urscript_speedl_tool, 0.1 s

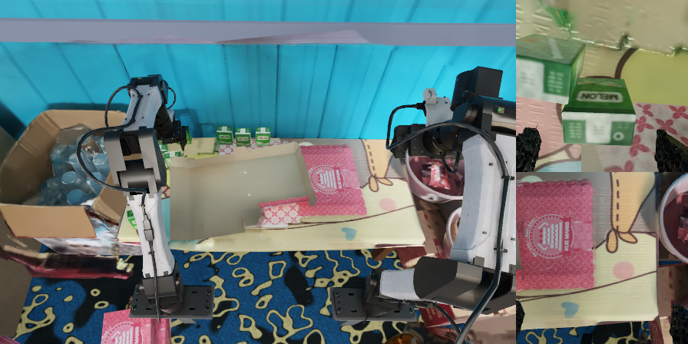R 363 536 421, 2 88 47, 100 0 -3, 94. L -268 761 587, 0 100 -1, 98 0 20, 75. Camera 854, 1 83 55, 100 -1 0

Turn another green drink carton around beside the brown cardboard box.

speedl(in_tool([0.000, 0.000, 0.000, 0.00, 0.00, 0.00]), a=5) # right
rq_move(0) # right
speedl(in_tool([-0.001, 0.000, 0.061, 0.00, 0.00, 0.00]), a=5) # left
rq_move(51) # left
